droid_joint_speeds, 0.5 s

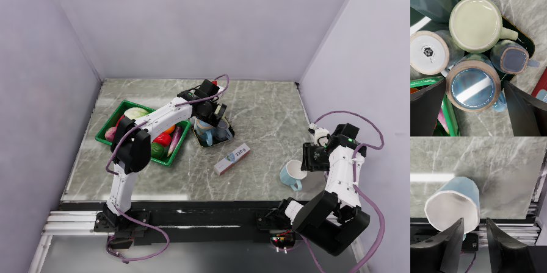R joints -35 66 51 -60 -12 -32, 177 -409 131, 35 2 -94, 0 -100 -2, 36. L joints -41 124 108 -40 -5 -6, 414 -25 127, 49 -31 -81, -53 -85 -1, 88. Camera -124 9 863, 51 -2 -86, -1 -100 2

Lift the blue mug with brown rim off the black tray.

[0.01, 0.00, 0.09, -0.08, 0.00, 0.00, 0.59, -0.01, 0.01, -0.02, 0.02, -0.02, 0.01, 0.00]
